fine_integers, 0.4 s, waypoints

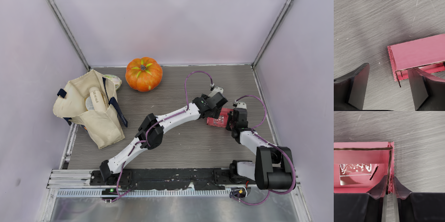R 284 -330 30, 71 -15 -69, -20 -98 1, 8. L 338 -207 81, 61 -29 -74, -40 -91 3, 65. Camera -168 12 962, 50 1 -87, -1 -100 -2
28393,-32998,2985,27944,-2800,11931,810,33762,-20681,8094,27176,-5546,10474,6497

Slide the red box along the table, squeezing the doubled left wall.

28807,-32688,2994,28017,-2571,12224,584,33214,-19747,6513,27844,-5671,10370,6472
